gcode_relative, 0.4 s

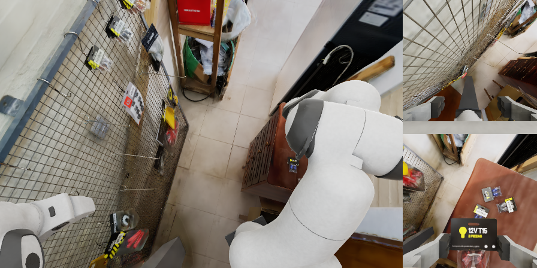R 274 -675 186, 0 0 -100, -30 -95 0, 57. L 319 231 492, -5 -1 -100, 4 -100 1, 78. Camera 201 -113 1108, 29 -14 -95, -44 -90 0

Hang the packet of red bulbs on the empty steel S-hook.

T1 G91 G1 X31.5 Y40.4 Z55.7 A0.3 B-0.1 C5.8 S55.7
